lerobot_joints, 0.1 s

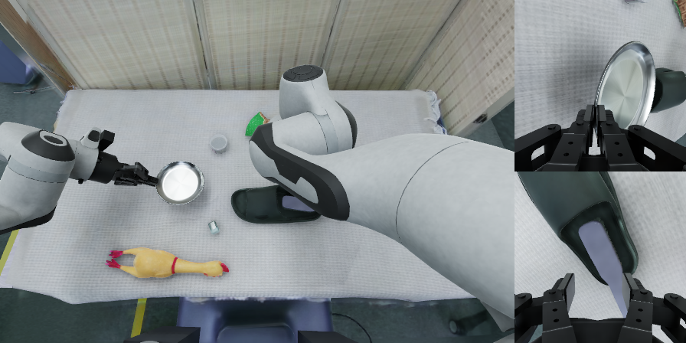R joints 3 9 13 -126 -6 119 -84, 462 -125 153, -24 -13 -96, 85 -51 -14, 44. L joints 34 14 -13 -133 -46 122 4, 469 285 112, 3 -68 -73, 7 -73 68, 4. Camera 194 -10 832, 40 0 -92, 3 -100 1
{"right_j1.pos": 3.5, "right_j2.pos": 9.2, "right_j3.pos": 13.1, "right_j4.pos": -125.7, "right_j5.pos": -6.1, "right_j6.pos": 119.2, "right_j7.pos": -84.4, "right_grip.pos": 52, "left_j1.pos": 33.7, "left_j2.pos": 14.3, "left_j3.pos": -13.3, "left_j4.pos": -132.9, "left_j5.pos": -45.5, "left_j6.pos": 122.1, "left_j7.pos": 3.8, "left_grip.pos": 5}

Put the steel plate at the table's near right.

{"right_j1.pos": 0.6, "right_j2.pos": 11.8, "right_j3.pos": 12.6, "right_j4.pos": -121.9, "right_j5.pos": 5.7, "right_j6.pos": 117.4, "right_j7.pos": -85.7, "right_grip.pos": 52, "left_j1.pos": 34.8, "left_j2.pos": 13.3, "left_j3.pos": -14.0, "left_j4.pos": -132.2, "left_j5.pos": -49.8, "left_j6.pos": 117.4, "left_j7.pos": 5.9, "left_grip.pos": 1}
